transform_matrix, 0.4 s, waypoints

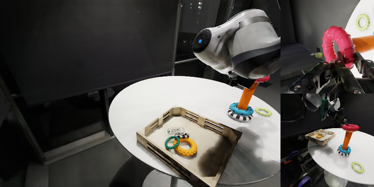R 524 -100 220, -10 -87 -49, 10 48 -87, 27. Camera 283 556 444, 77 -42 -47, -50 -87 -4
matrix: -0.990 0.100 -0.102 0.524 0.137 0.476 -0.869 -0.100 -0.039 -0.874 -0.485 0.220; gripper: 0.027

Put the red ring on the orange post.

matrix: -0.989 0.115 -0.095 0.534 0.140 0.494 -0.858 -0.096 -0.052 -0.862 -0.505 0.088; gripper: 0.006
